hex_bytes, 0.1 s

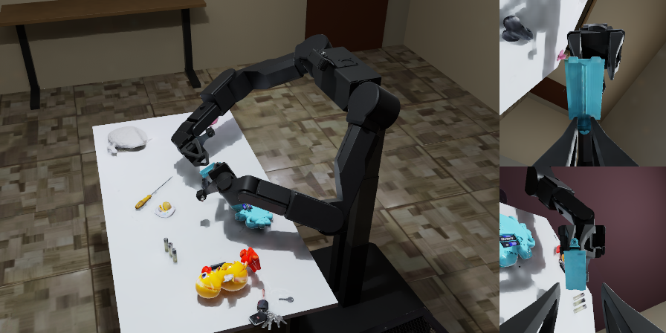R -160 1058 1591, 51 -11 -85, -47 -87 -17, 41. L -105 1050 1534, -29 9 95, -48 -88 -7, 12. Camera 1202, 0 56 83, 100 0 0

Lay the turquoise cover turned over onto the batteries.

8047FF82E8048047F59417F48028157BA8037DDFFF
